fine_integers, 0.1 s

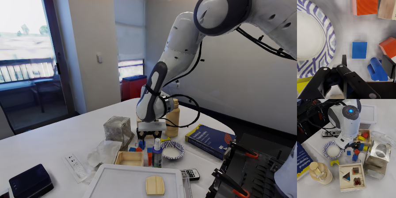R 589 2 64, 1 0 -100, 73 68 1, 62. Camera 153 514 590, 61 -71 -36, -76 -65 -1
58944,179,6447,12441,28762,74,6157

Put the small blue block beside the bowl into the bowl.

59348,238,3666,12603,28799,-3,4736
